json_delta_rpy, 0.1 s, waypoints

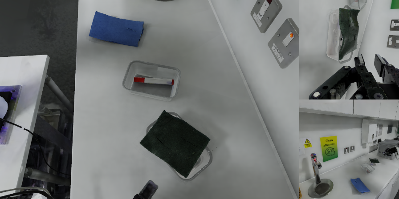R 597 -330 155, 60 69 -42, 28 31 91, 25. Camera 598 -340 555, 3 45 -89, 100 -7 0

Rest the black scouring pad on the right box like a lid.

{"done": true}
